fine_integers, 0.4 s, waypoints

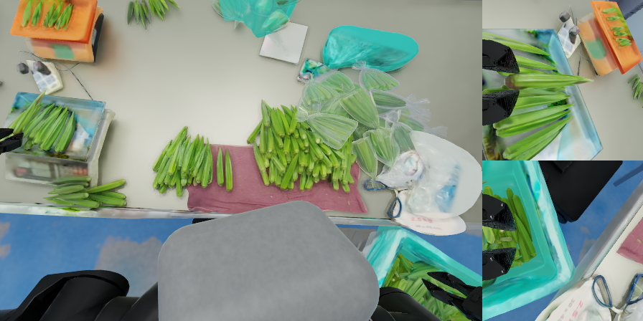R -1 -588 73, 29 24 -93, 64 -76 0, 23. L 413 749 181, 72 -2 -70, -32 -90 -31, 22. Camera 153 11 862, 27 1 -96, 3 -100 0
-144,-58799,7310,-27797,-10147,-5445,2315,41272,74921,18120,-26781,6381,-11341,2227

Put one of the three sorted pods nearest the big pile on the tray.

-143,-58802,7310,-27799,-10139,-5445,2376,41010,76136,15446,-26904,6380,-11050,3438
